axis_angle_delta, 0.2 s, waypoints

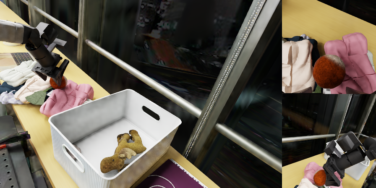R 478 349 134, 49 35 -80, 58 -81 0, 70. Camera 310 -412 551, 59 64 -48, 79 -57 21

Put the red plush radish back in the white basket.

position: 2.4 2.0 -2.4; rotation: 0.59 -0.80 0.14 3.7; gripper: 7.0
